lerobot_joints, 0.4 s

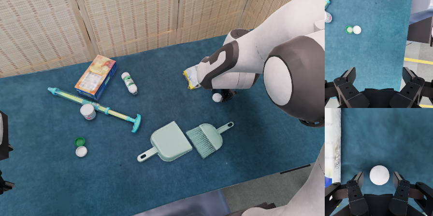R joints 5 24 -14 -133 13 156 14, 509 -344 30, 0 0 -100, -98 -20 0, 54. L joints 9 -35 7 -150 3 114 58, 342 346 309, 0 -2 -100, -100 -1 0, 85. Camera 95 51 840, 46 -16 -87, -33 -95 0
{"right_j1.pos": 4.6, "right_j2.pos": 23.5, "right_j3.pos": -13.6, "right_j4.pos": -133.1, "right_j5.pos": 12.8, "right_j6.pos": 155.7, "right_j7.pos": 14.2, "right_grip.pos": 64, "left_j1.pos": 8.5, "left_j2.pos": -35.5, "left_j3.pos": 7.4, "left_j4.pos": -149.8, "left_j5.pos": 3.1, "left_j6.pos": 114.2, "left_j7.pos": 57.7, "left_grip.pos": 100}

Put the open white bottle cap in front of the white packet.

{"right_j1.pos": 5.9, "right_j2.pos": 9.3, "right_j3.pos": -18.7, "right_j4.pos": -139.5, "right_j5.pos": 5.8, "right_j6.pos": 148.2, "right_j7.pos": 16.4, "right_grip.pos": 100, "left_j1.pos": 8.5, "left_j2.pos": -35.5, "left_j3.pos": 7.4, "left_j4.pos": -149.8, "left_j5.pos": 3.1, "left_j6.pos": 114.2, "left_j7.pos": 57.7, "left_grip.pos": 100}
